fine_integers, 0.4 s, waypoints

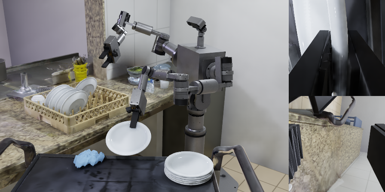R 528 -66 386, 63 67 -39, 27 28 92, 52. L 502 408 184, 41 55 -73, -40 -61 -69, 7. Camera 928 1741 844, -32 -88 -34, -94 34 0
52788,-6579,38572,8587,21659,14333,5156,50239,40812,18437,-23024,7109,-3142,746

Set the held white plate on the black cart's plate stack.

52789,-6579,38573,8587,21659,14333,5173,42436,53295,17002,-22679,1167,-230,0
